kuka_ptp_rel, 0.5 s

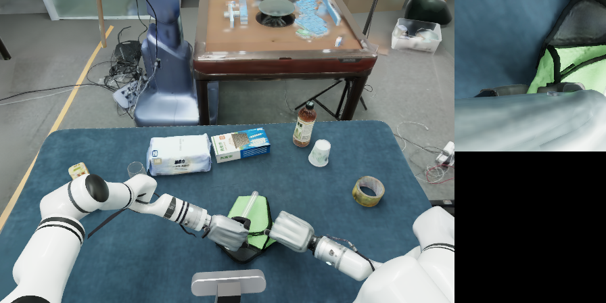R joints 33 -91 -11 -71 -101 71 -31, 325 -173 45, 25 16 -96, 44 86 26, 0, tips 0 106 108, -12 115 137, -19 82 91, -37 86 78, -52 84 64. L joints -77 -103 7 -42 141 62 26, 343 -46 67, 56 -31 -76, -48 -88 0, 18, tips -30 95 114, -25 112 151, -7 82 92, 3 93 75, 22 93 73. Camera -70 -14 910, 65 -2 -76, -4 -100 -1

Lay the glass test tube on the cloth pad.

R: GRIP(0.4)
L: PTP_REL {A1 1.40, A2 -4.87, A3 1.11, A4 8.52, A5 0.98, A6 3.78, A7 -1.28}
L: GRIP(38.0)
L: SET_thumb({thumb_x -0.9, thumb_y -2.5, thumb_z 5.3})
L: SET_index({index_x -2.0, index_y 6.0, index_z 2.6})
